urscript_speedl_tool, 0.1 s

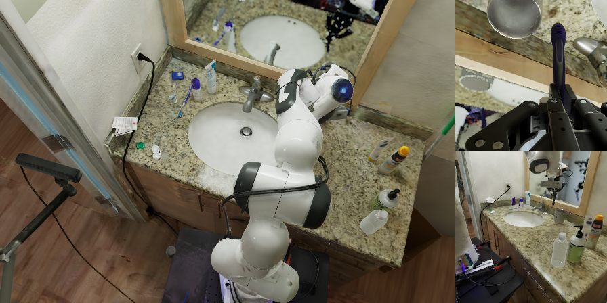R 296 1139 828, -7 81 58, -99 1 -13, 11. Camera 1371, 0 89 45, 100 0 0

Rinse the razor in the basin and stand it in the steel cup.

speedl(in_tool([0.020, -0.159, 0.051, 0.02, -0.03, 0.02]), a=5)
rq_move(255)
